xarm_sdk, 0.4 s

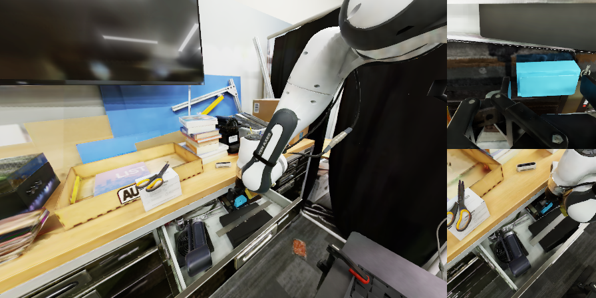R 574 19 231, 21 2 -98, -4 100 1, 81. Camera 157 360 717, 79 -49 -37, -54 -84 -4
arm.set_servo_cartesian([573.8, 19.0, 231.4, 179.5, 12.2, -178.0])
arm.set_gripper_position(779)

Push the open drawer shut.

arm.set_servo_cartesian([538.3, 21.7, 292.2, 179.2, 11.2, -177.6])
arm.set_gripper_position(850)
